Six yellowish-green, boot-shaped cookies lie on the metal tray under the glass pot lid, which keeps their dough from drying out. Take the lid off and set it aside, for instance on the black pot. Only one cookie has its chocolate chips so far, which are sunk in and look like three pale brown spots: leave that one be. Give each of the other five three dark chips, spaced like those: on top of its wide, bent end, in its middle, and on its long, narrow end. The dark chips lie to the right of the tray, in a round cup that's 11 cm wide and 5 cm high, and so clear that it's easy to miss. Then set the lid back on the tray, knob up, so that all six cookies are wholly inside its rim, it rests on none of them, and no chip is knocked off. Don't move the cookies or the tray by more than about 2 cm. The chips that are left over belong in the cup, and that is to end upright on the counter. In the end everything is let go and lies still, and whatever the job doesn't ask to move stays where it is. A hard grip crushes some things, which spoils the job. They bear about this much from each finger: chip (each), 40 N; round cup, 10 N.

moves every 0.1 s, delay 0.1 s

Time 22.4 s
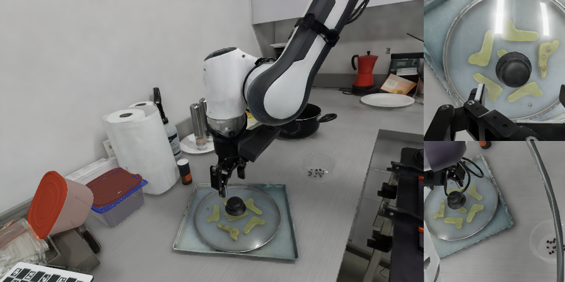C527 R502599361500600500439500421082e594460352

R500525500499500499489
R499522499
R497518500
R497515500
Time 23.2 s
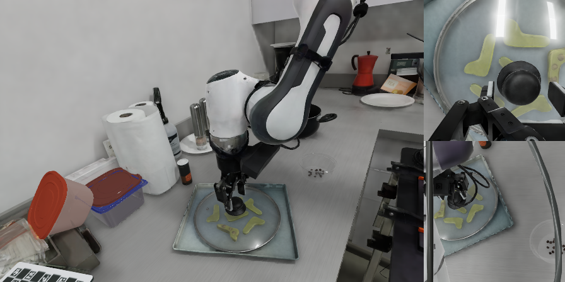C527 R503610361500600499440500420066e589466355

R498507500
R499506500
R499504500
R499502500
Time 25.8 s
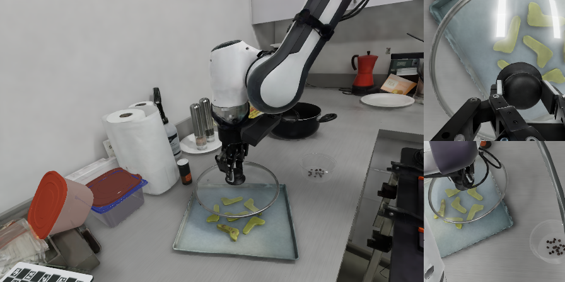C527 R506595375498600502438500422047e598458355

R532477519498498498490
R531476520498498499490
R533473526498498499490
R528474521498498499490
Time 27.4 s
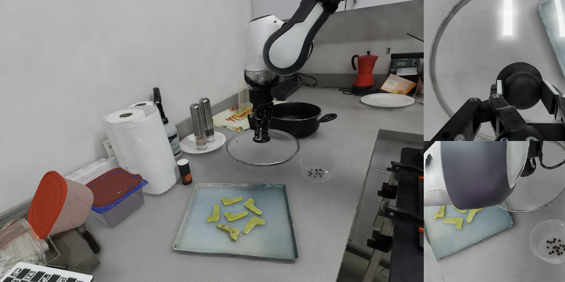C527 R534585413500600501438501422047e614452359

R524477525
R524477526
R527476531
R522478524
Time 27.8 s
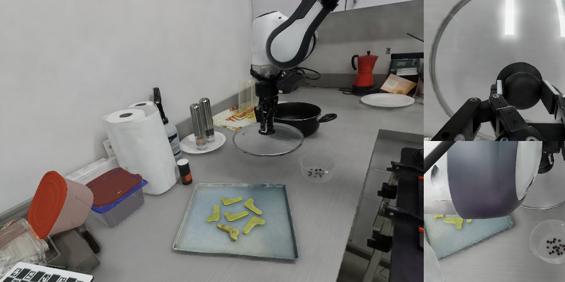C527 R540583421500600502438501422047e617451360

R523479526
R523480526498498501490
R525480530497498501490
R520482523497498501490
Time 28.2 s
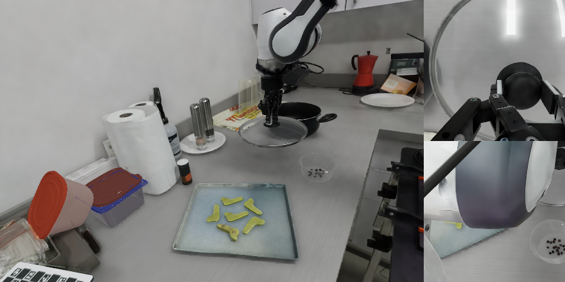C527 R547581432500600502438502422047e619451362

R521483526497498500490
R520485528497498500490
R522486532497497501490
R516488525497497501490
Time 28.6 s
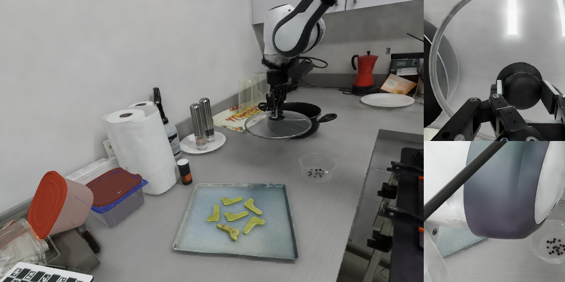C527 R553579440501600503437503422047e621452364

R518489528496497501490
R519489529496498501490
R521488534496498501490
R515488526497498502490
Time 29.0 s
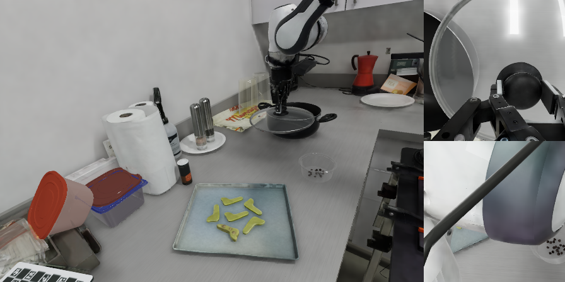C527 R560579450502600503438503422047e622454367

R516488528497497502490
R517488529496497502490
R520487534496497502490
R515488527496498502490
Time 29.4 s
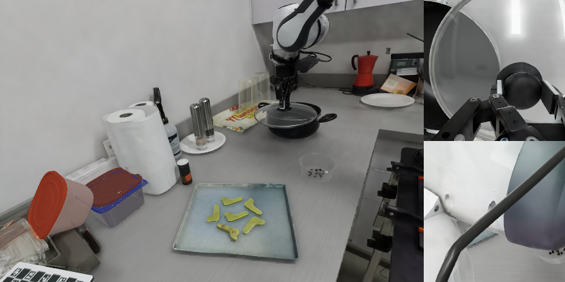C527 R566578459502600503438503422047e624456371

R516488529496498502490
R517489530496498502490
R519488534496497502490
R515488527497497503490
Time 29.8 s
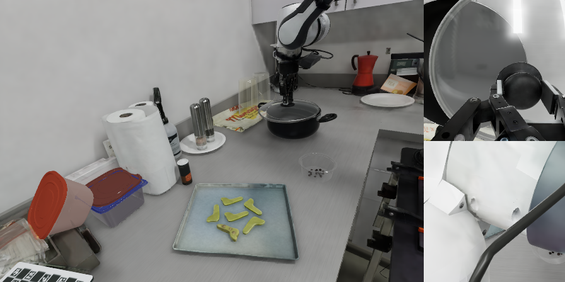C527 R572578469503600503437504422047e625459375

R516488529497497503490
R516488528496498503490
R516488529496498503490
R514488528496498503490
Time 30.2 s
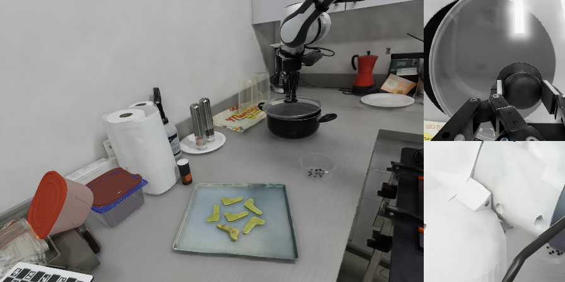C527 R579577478503600503437504422047e626463379

R511493523497497503490
R507497517497497503490
R504500511496497503490
R502499508496497503490
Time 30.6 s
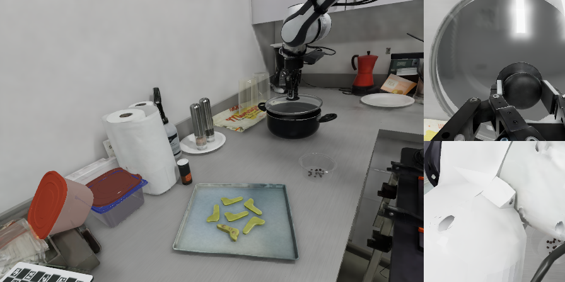C527 R583579486503600503437504422047e627467383

R502497506496497503490
R503495506497498503490
R503494505497498503490
R504494505497498503490
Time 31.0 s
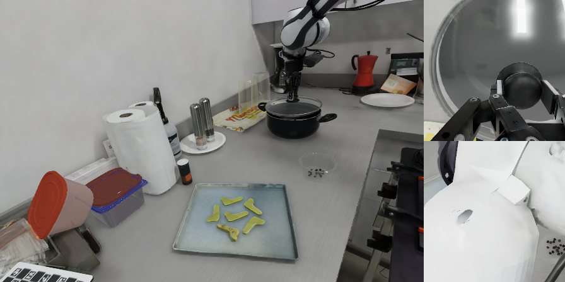C527 R584581488503600502438504422047e627469385

R503494504497497503490
R502492502497497503490
R501491500497497503490
R500489499497498503490
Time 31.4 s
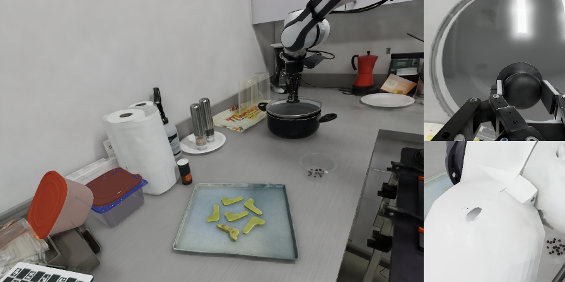C527 R585583490503600502438503422047e627471387

R500488498497498503490
R500488498497498503490
R500488498497498503490
R500489498497498503490
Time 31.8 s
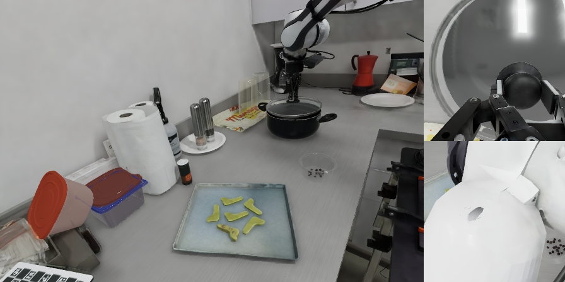C527 R585582490502600501438502422047e627471387

R500491497498498502490
R499494497
R499497496
R499498496
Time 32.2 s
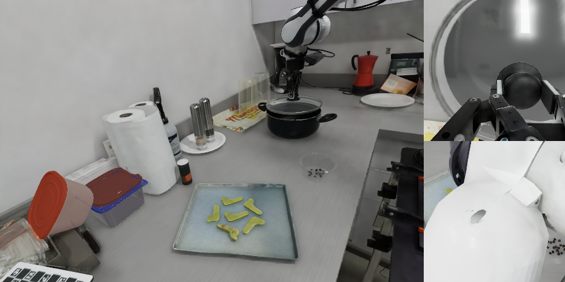C527 R585580490500600500439500420047e628471387

R500499497
R501499497
R502499498
R502500498
R502500498
R502501498
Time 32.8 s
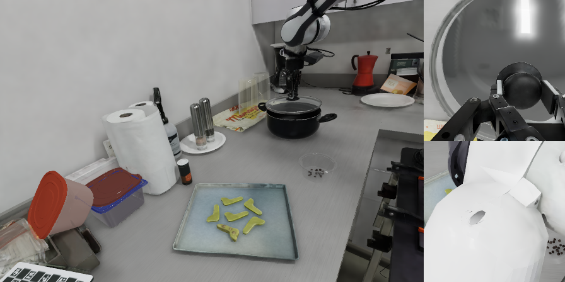C527 R585580490500600499440499420047e628471387

hold
hold
hold
hold
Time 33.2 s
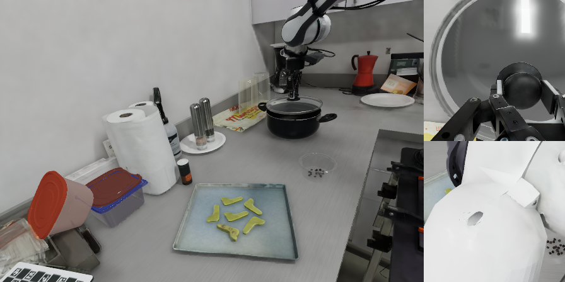C527 R585580489500600499440499420047e628470386

hold
R498505502
R498510502
R497511502
R497513504
R497514506
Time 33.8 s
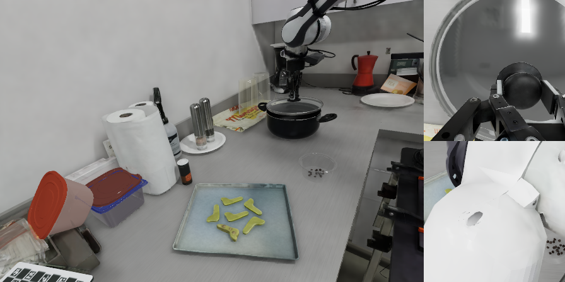C527 R585581488500600498440499420047e628470386

R496513507
R496515508
R496516508
R497515508
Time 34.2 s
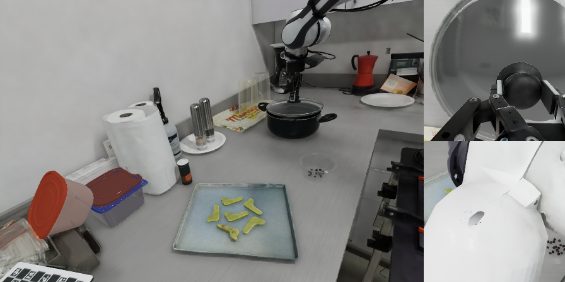C527 R585583488500600498440498420047e628471387

R497514508
R497513508
R497512509
R497511509
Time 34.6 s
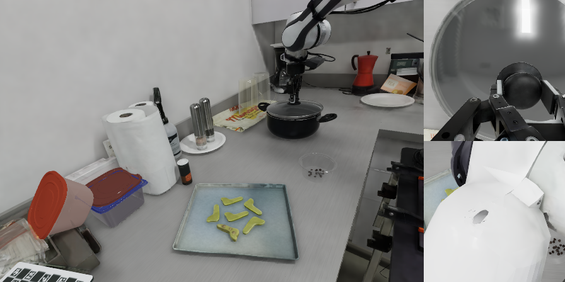C527 R585584488500600498440498420047e628471387

R497510509
R497509509
R496508508
R497507507
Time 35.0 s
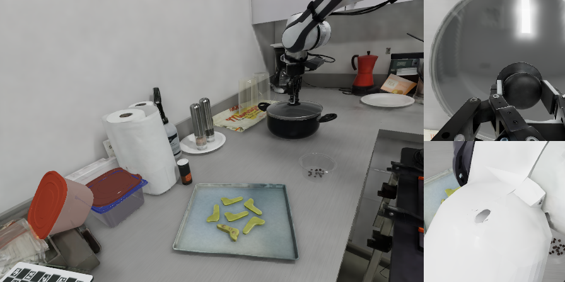C527 R585586488500600498440498420047e628472388

R497505506
R498503505
R499503504
R500502504
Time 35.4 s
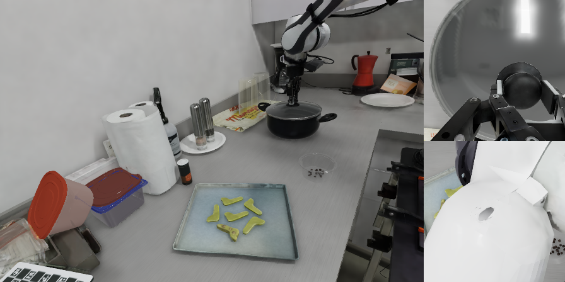C527 R584587489499600499440499420047e627473388

R500502503
R501502501
hold
hold
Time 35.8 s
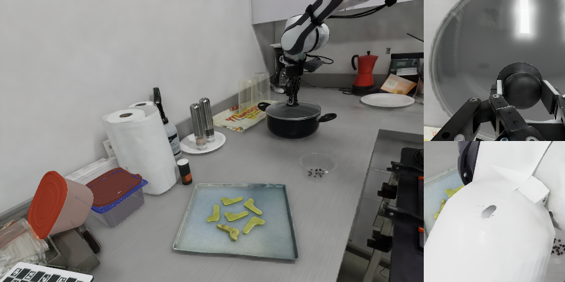C527 R584587490500600500440500420047e627474389

hold
R500501499500501500519
R500501499500501500519
R500482496500501500519
R500464494500500500514
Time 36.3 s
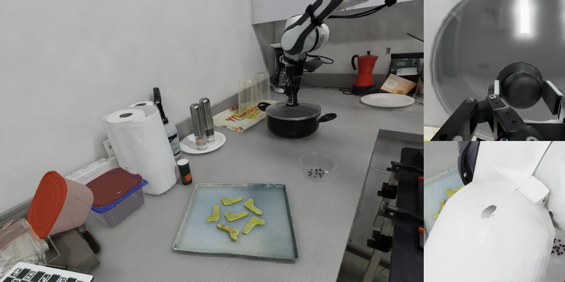C527 R584586490500600500439500421057e627473388

R499464477499493500505
R499469459498486499500
R501480454497485499500
R504491444497482499500
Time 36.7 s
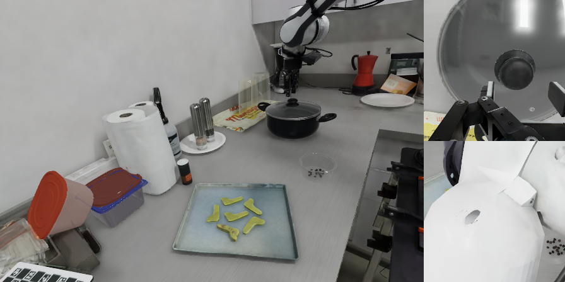C527 R581578488499600502444502417067e627468385

R506497440497479499500
R507500442498480500500
R507500440499479500500
R507500439499478500500
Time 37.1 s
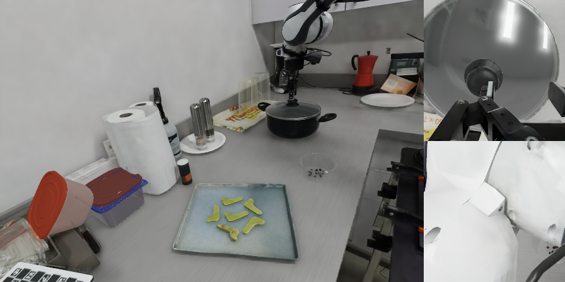C527 R580578477500600500457500410067e628462380

R507499443500479500500
R506500441500478500460
R506501440500478501460
R507501444500479501460
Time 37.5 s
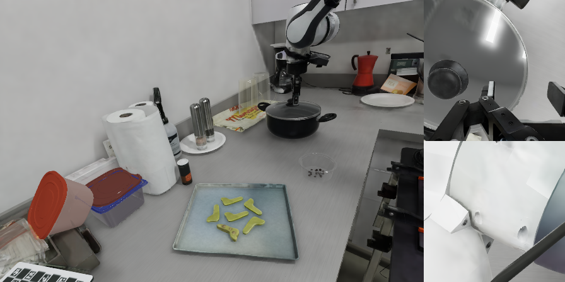C527 R578580462500600500476500403055e629456373

R507503443500479500460
R507504443500478500467
R507504447501480500475
R506506446501479501485
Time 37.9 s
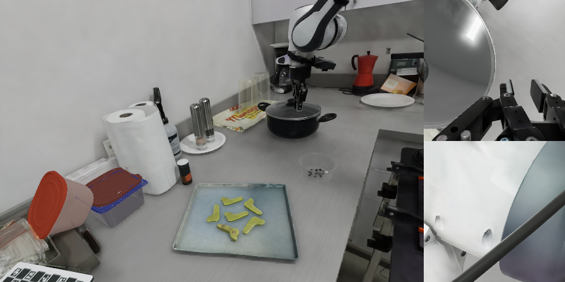C527 R577582451500600499492499400023e630452368

R506507445501478501494
R507507449501480500500
R507508448501479500500
R507509447501478500500
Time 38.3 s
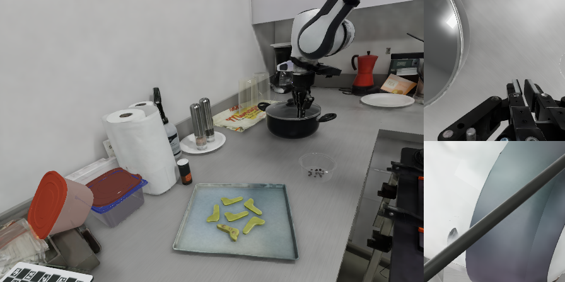C527 R575586437500600499513499401012e630449362

R507508451501480500500
R507508450501479500500
R507508449501478500500
R507507453501480500500
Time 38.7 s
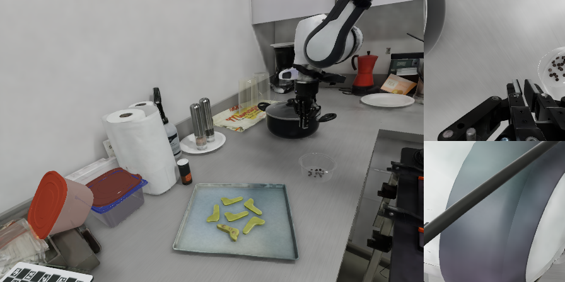C527 R573590425499600499529499404012e629447359

R507508452502479499500
R507508451502479499500
R507507454502480499500
R506509453502479500500
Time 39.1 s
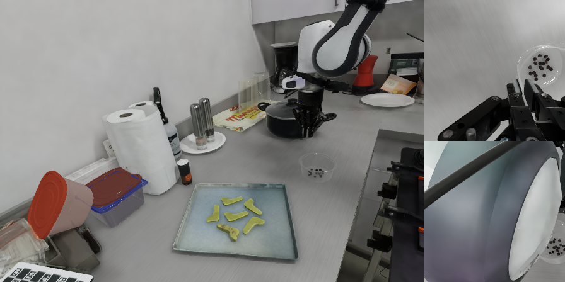C527 R572594413500600498546499411012e629446356

R506508456502479500500
R506508459502481500500
R508505469502485499500
R509507478502489499500
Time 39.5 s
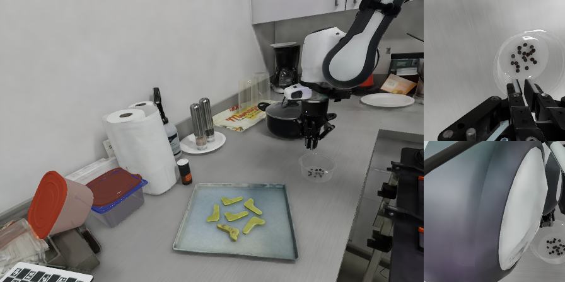C527 R570598401499600498560499420012e628445355

R509509486502492499500
R509511490502494500500
R507512491501497500500
R506513491
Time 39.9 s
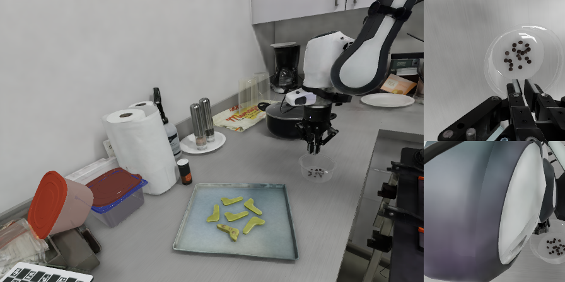C527 R571600398500600500566500425012e627446355

R505512491
R504511491500499500500
R503511491
R503509492
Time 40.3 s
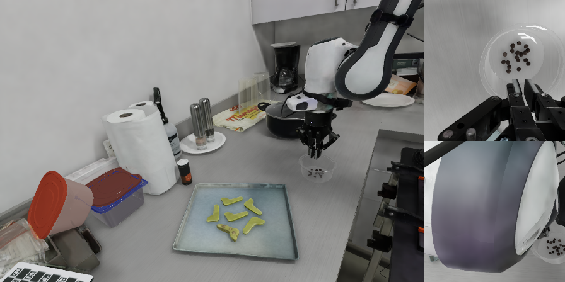C527 R572604397501600500567500426012e626447358

R503506493
R503503495
R503501496
R502500497
